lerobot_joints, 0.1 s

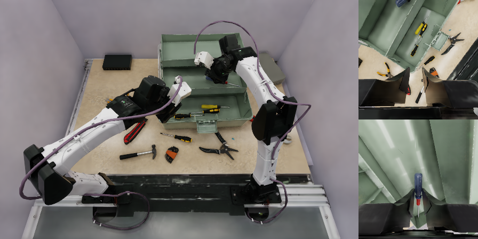R joints 17 120 117 -57 -13 -56, 482 -158 172, 39 36 -85, 91 -31 28, 21. L joints -43 80 73 -33 4 14, 281 43 222, 50 -55 -67, -81 -57 -13, 37. Camera -109 12 864, 48 0 -88, 0 -100 0
{"right_j1.pos": 17.1, "right_j2.pos": 119.7, "right_j3.pos": 116.9, "right_j4.pos": -57.0, "right_j5.pos": -12.9, "right_j6.pos": -55.9, "right_grip.pos": 22, "left_j1.pos": -42.6, "left_j2.pos": 79.6, "left_j3.pos": 72.8, "left_j4.pos": -33.2, "left_j5.pos": 4.0, "left_j6.pos": 13.6, "left_grip.pos": 40}

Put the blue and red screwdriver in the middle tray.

{"right_j1.pos": 17.3, "right_j2.pos": 119.3, "right_j3.pos": 113.4, "right_j4.pos": -52.0, "right_j5.pos": -12.5, "right_j6.pos": -56.0, "right_grip.pos": 0, "left_j1.pos": -42.6, "left_j2.pos": 79.6, "left_j3.pos": 72.8, "left_j4.pos": -33.2, "left_j5.pos": 4.0, "left_j6.pos": 13.6, "left_grip.pos": 41}
